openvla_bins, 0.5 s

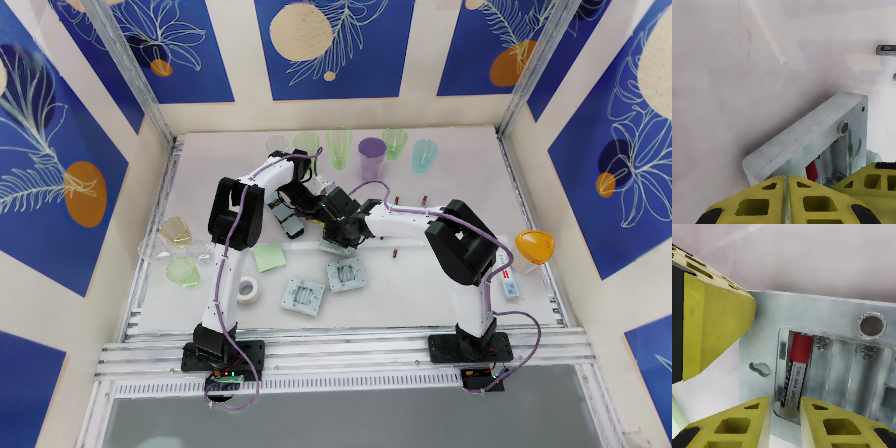R -10 41 1060, -33 23 92, 90 38 23, 14. L -27 -3 1091, 60 62 50, 64 0 -77, 0. Camera 971, -1 -52 -86

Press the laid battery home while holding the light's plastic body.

128 125 123 113 119 132 35 128 128 128 128 128 128 0
